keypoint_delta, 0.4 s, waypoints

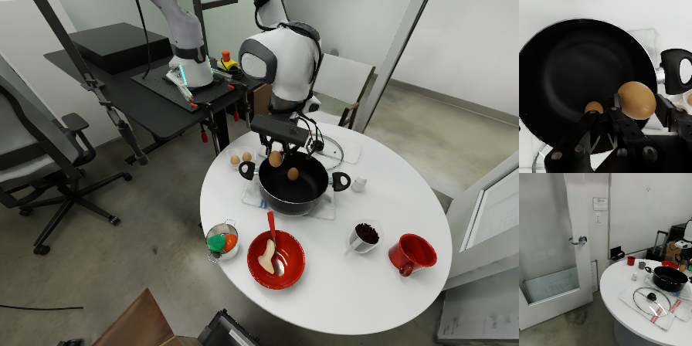R 57 444 464, -10 100 -1, -92 -8 39, 40. Camera 631, 1 75 66, 100 -1 0

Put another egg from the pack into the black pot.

R525517447481496519554506488
